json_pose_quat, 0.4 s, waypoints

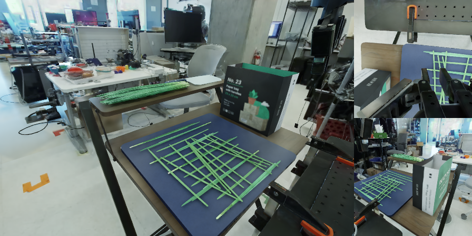R 400 -50 297, -11 -14 -98, -12 98 -13, 23. Camera 290 437 361, 68 -57 -46, -62 -78 4
{"arm": {"position": [0.400, -0.050, 0.297], "rotation": [0.059, 0.054, -0.994, 0.069], "gripper": 0.023}}

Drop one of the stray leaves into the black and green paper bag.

{"arm": {"position": [0.519, -0.025, 0.155], "rotation": [0.162, 0.068, -0.984, 0.026]}}
